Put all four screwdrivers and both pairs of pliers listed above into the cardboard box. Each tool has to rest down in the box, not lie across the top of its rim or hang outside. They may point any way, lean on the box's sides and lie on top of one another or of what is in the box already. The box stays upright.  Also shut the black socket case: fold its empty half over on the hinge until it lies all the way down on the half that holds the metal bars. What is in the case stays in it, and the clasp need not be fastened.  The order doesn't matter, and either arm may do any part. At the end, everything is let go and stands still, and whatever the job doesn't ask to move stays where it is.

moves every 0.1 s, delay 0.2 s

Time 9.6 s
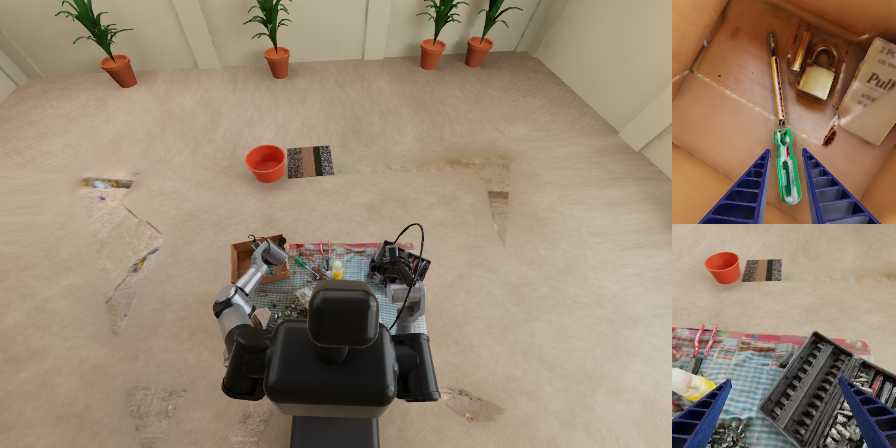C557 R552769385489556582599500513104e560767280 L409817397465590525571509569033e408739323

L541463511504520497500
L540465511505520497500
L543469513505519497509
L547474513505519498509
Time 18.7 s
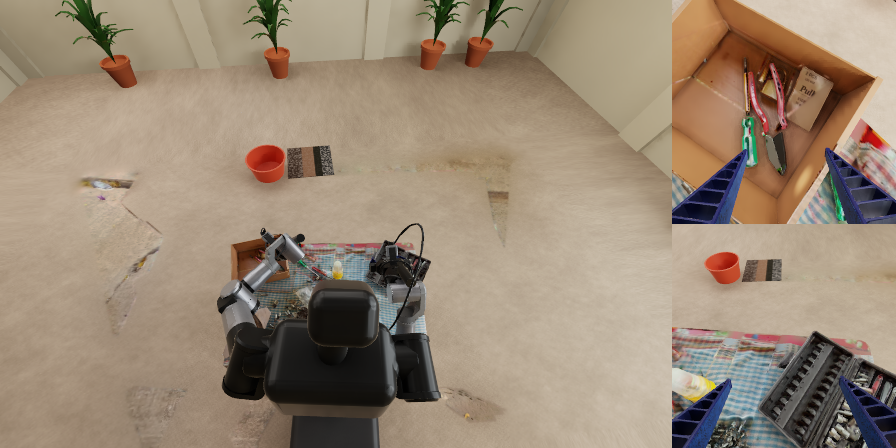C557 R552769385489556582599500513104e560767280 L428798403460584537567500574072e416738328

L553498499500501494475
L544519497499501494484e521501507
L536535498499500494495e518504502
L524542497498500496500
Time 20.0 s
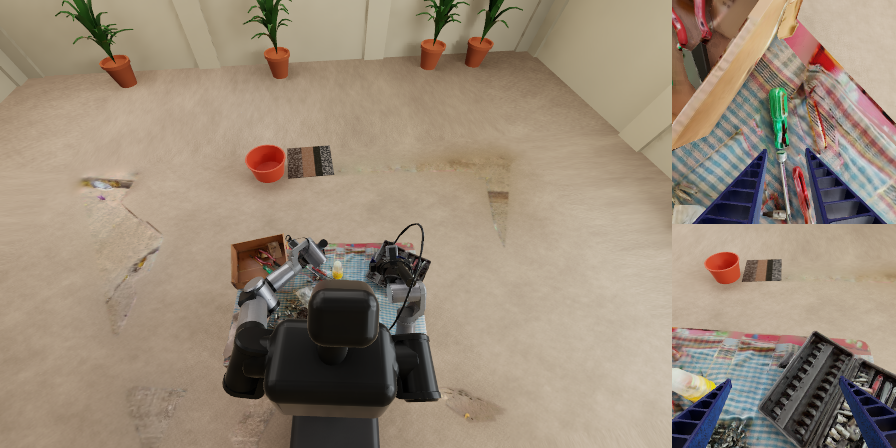C557 R552769385489556582599500513104e560767280 L457817402474590535568491573039e432742330

L497521502
L497520502
L498514501
L499507501
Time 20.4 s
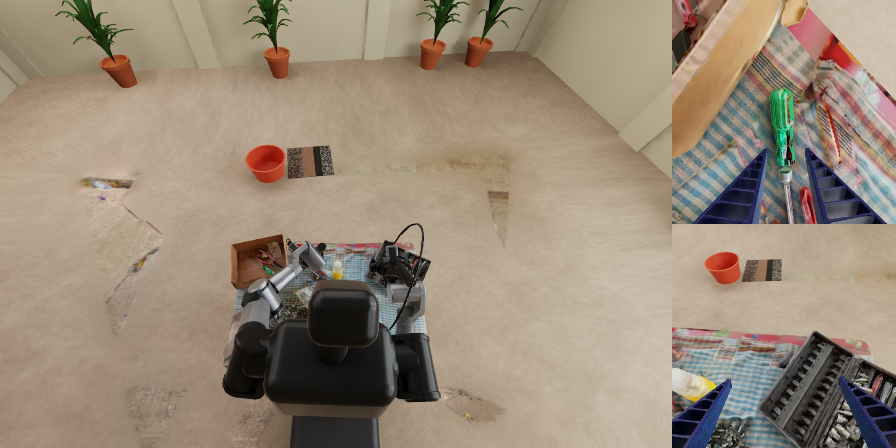C557 R552769385489556582599500513104e560767280 L455826403474590535568491573039e434743329

L500502501500501500462
L501501501500501500462
L501500501500501499477
L501501500500500499479
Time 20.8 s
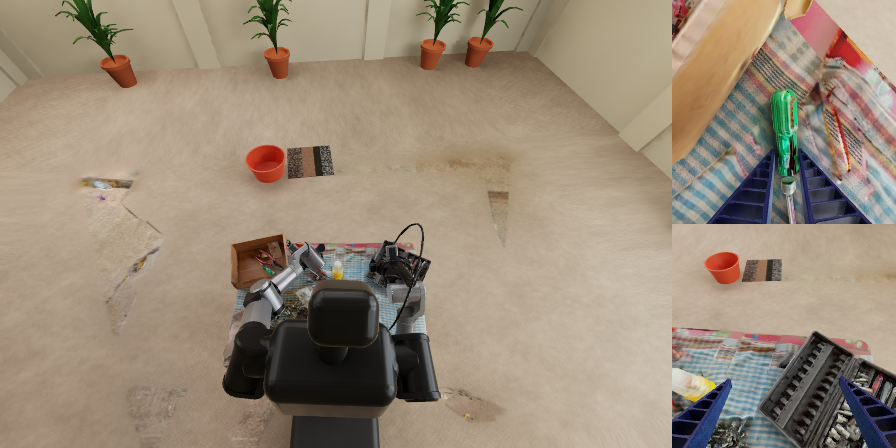C557 R552769385489556582599500513104e560767280 L455828403474590535568492573022e436744329

L501500500500500500479
L502500500500500500479
L502496499
L501491499
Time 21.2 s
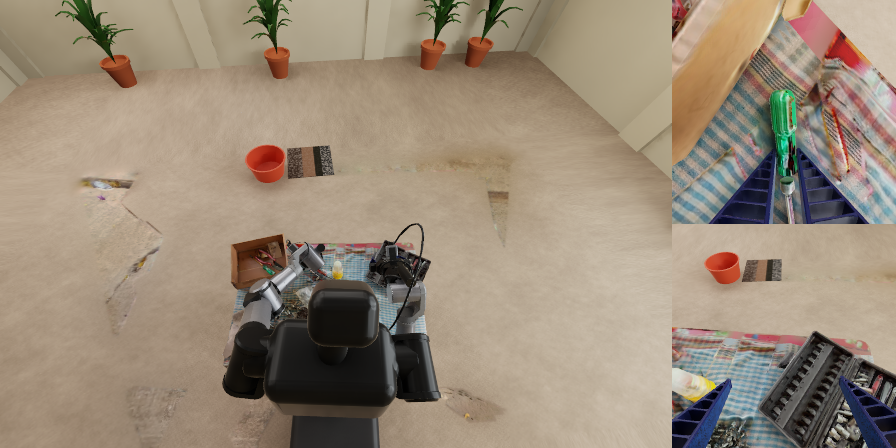C557 R552769385489556582599500513104e560767280 L455828403474590535568491572022e435743329

L500483501
L500479501
L500472502
L501467502
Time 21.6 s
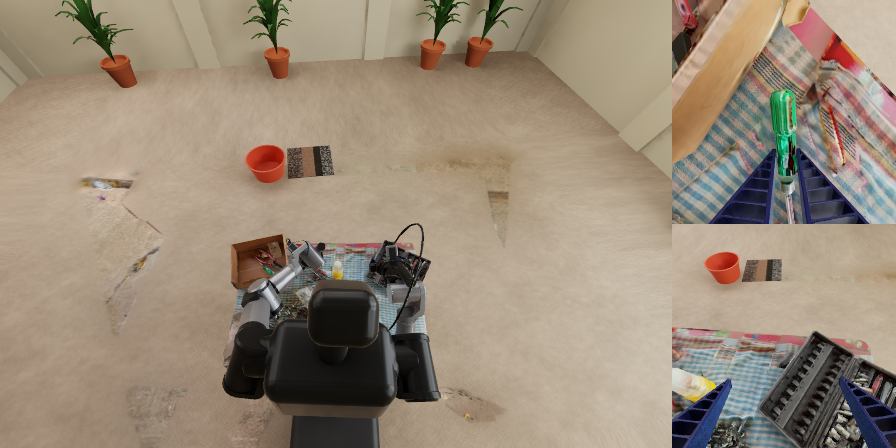C557 R552769385489556582599500513104e560767280 L455823403474590534568492572022e433742330

L501478503
L502492502
hold
hold
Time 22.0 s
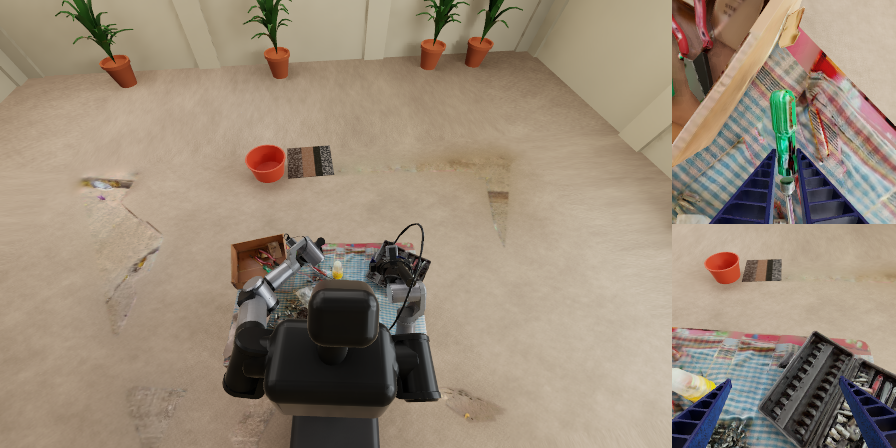C557 R552769385489556582599500513104e560767280 L455814403474590535569492572022e430740331

hold
L498476500
L497453500500498500490
L487445504
L477451501501499499490
L457468499
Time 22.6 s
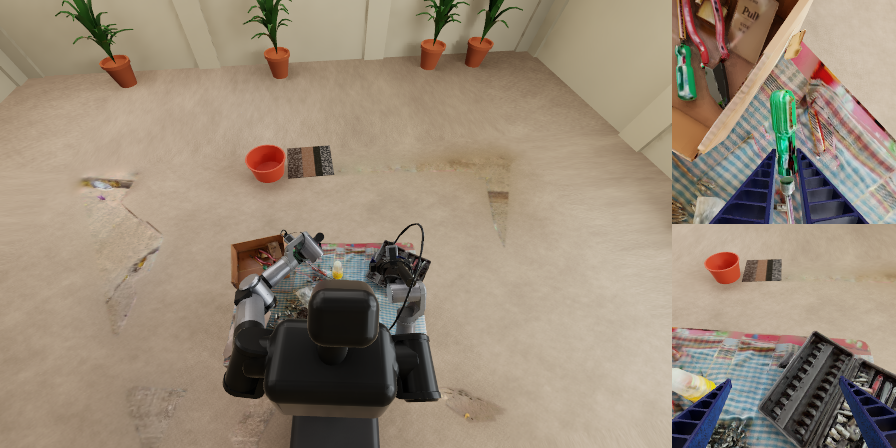C557 R552769385489556582599500513104e560767280 L451798403474590534567492574022e423736332

L450482499501499500490
L444494496501498500490e458487486
L446498497501498499490e460486485
L442500497
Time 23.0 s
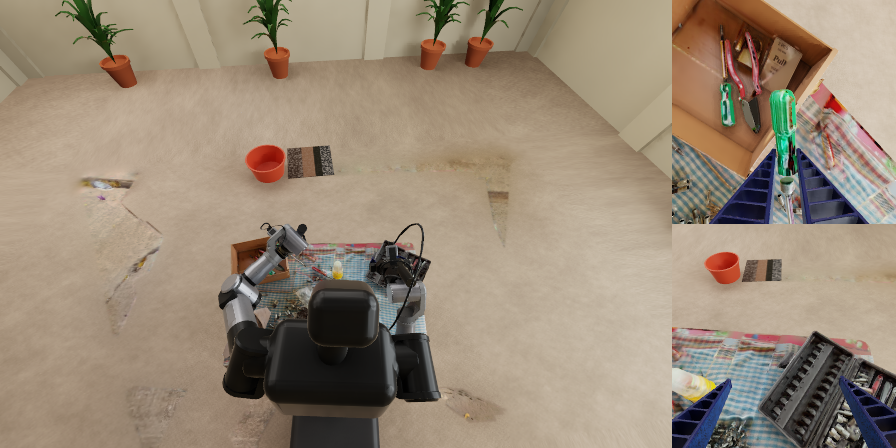C557 R552769385489556582599500513104e560767280 L433791403474590534566491575022e411732329

L444501496500498500490
L443500497
L444501497
L444508497500497500490
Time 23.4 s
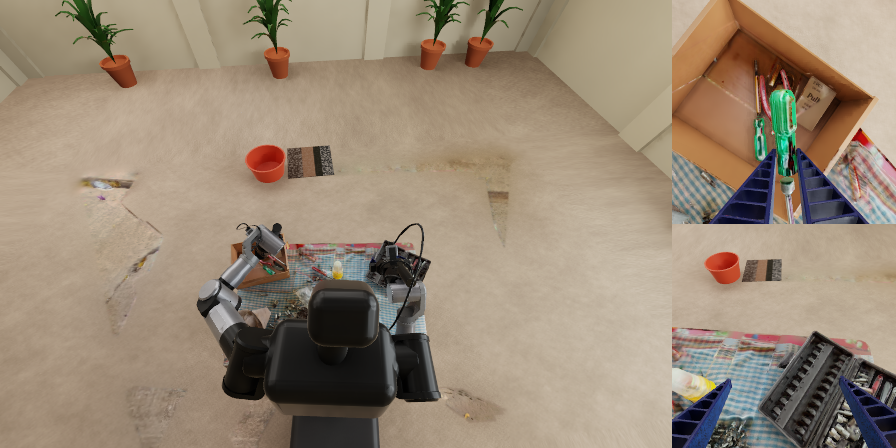C557 R552769385489556582599500513104e560767280 L407791402473590534564491576022e397728322

L446516497500497500490
L462535496499497500490
L477548497500497500490
L493554497
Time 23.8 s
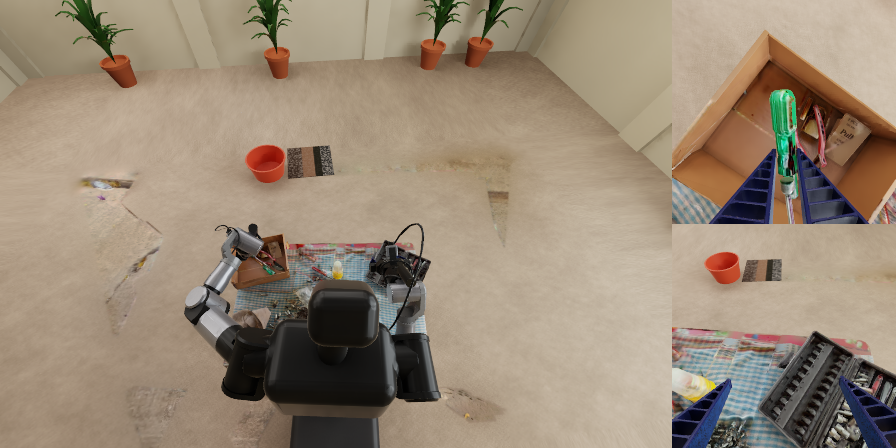C557 R552769385489556582599500513104e560767280 L389798402472590533562491578022e393728318

L496551497499498501490
L499538498
L499527498
L497512500500500500514
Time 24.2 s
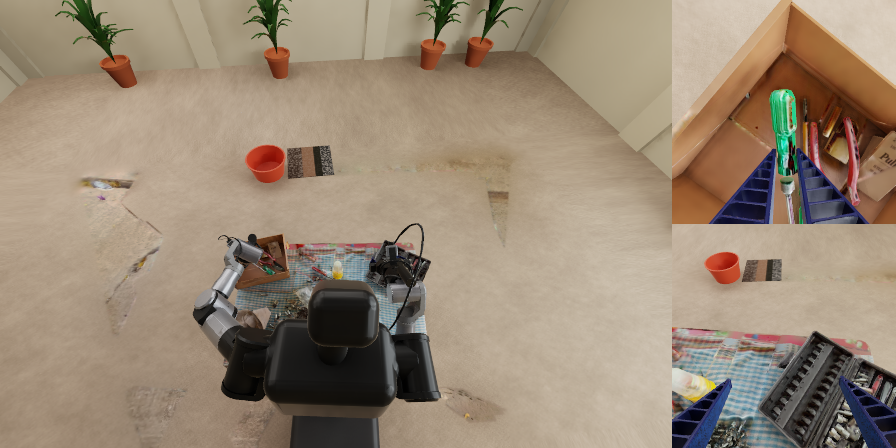C557 R552769385489556582599500513104e560767280 L388818401471590532560491579022e397734318

L500505500500500500514
L500500501500500500512
hold
hold
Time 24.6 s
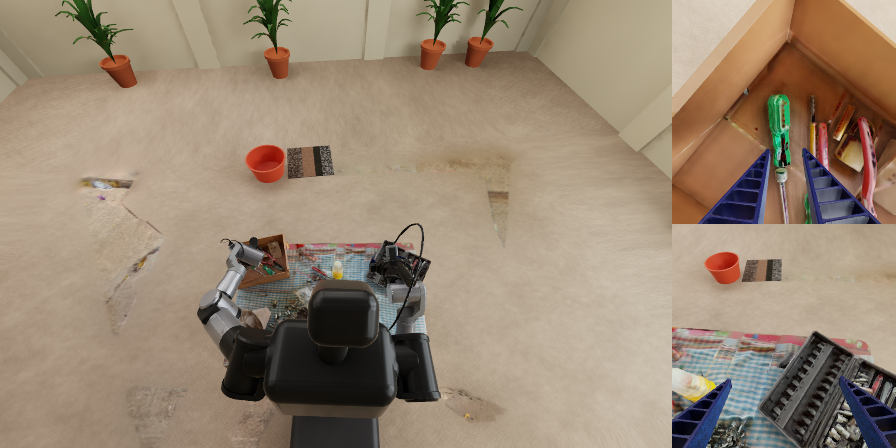C557 R552769385489556582599500513104e560767280 L387821401471590532560491579034e398736318

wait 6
L507485498
L514469496
L533468498500499497500
L550477497500499495500
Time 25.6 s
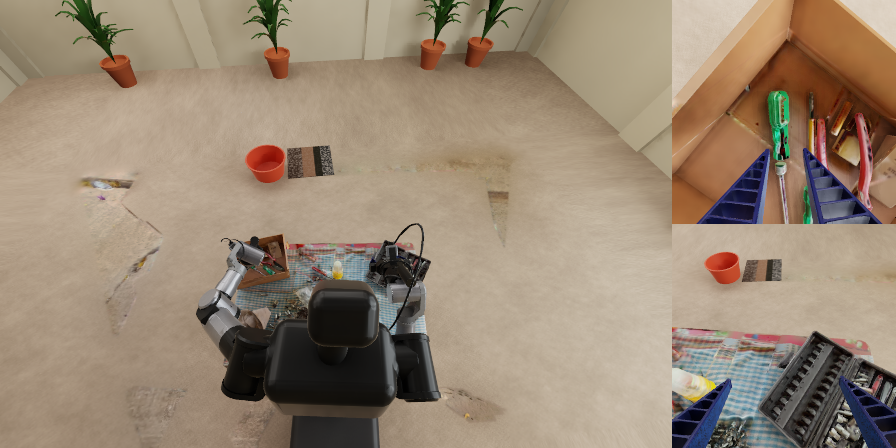C557 R552769385489556582599500513104e560767280 L390815400471590531560492580034e398735318

L559481498500500495500
L557480498500499495500
L556480499500499495500
L556481498499499495500
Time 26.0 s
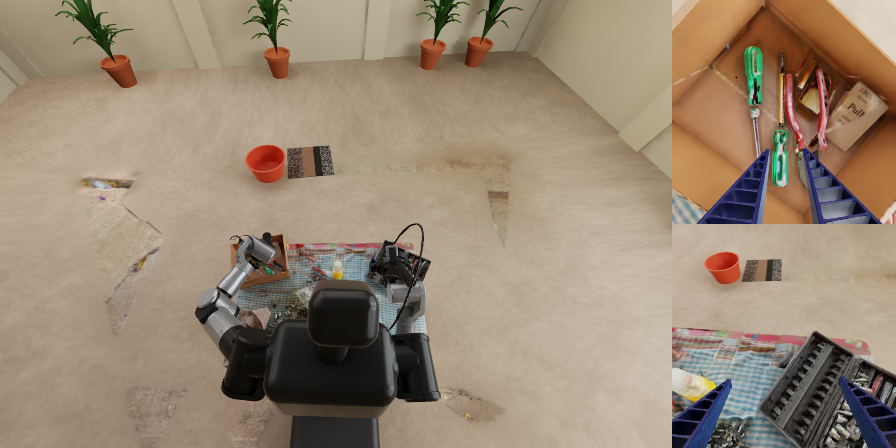C557 R552769385489556582599500513104e560767280 L411807398476593529557489582034e399734320

L558483497499499495500
L558486497499500496500
L558492497500500496494
L557497497500499496494
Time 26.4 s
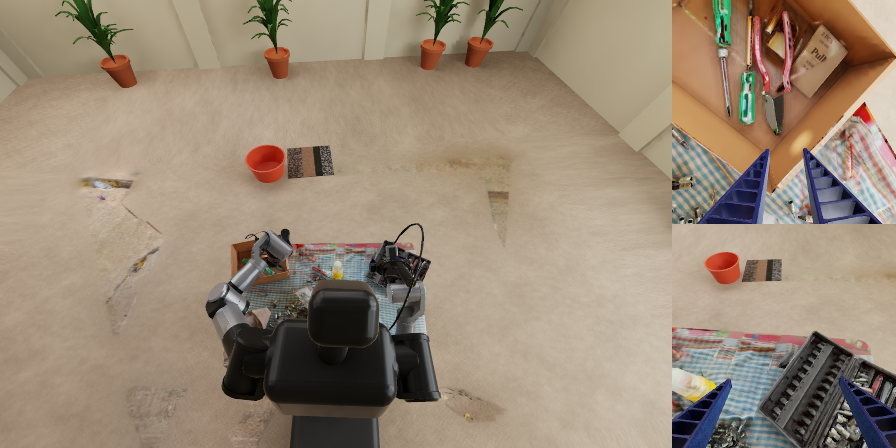C557 R552769385489556582599500513104e560767280 L435800395482595527554487583034e408736325

L556507496499499496494
L554514496499499496500e529502512
L552522496499498496500e529503509
L550524497499499497500
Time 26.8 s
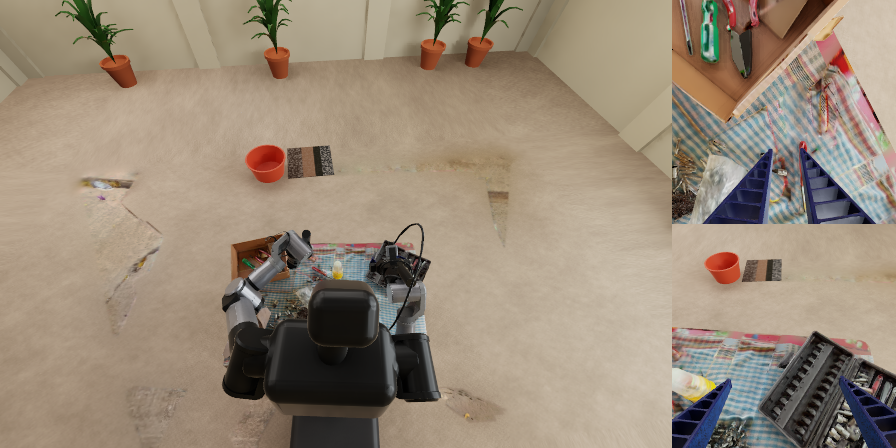C557 R552769385489556582599500513104e560767280 L458802393488596525551484584027e420738329

L546524496499499497500
L541522497499498497500
L522513499
L505504500
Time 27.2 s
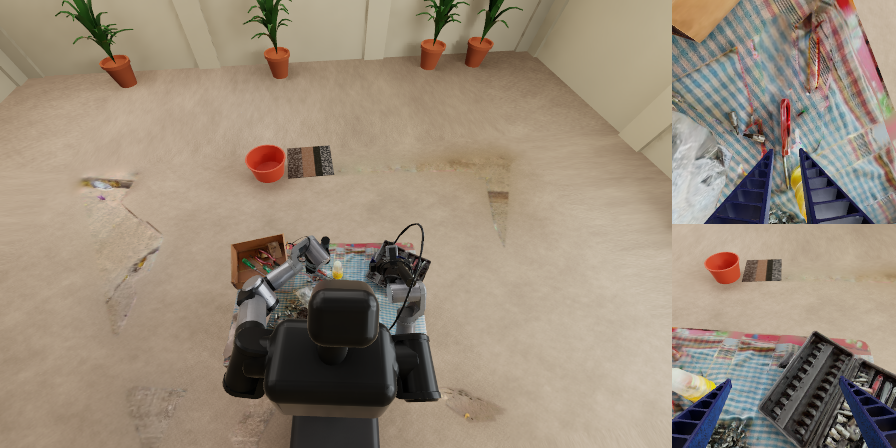C557 R552769385489556582599500513104e560767280 L478812390493597523549483586027e431740331

L497500502
L498500502
L498500502
L499499501
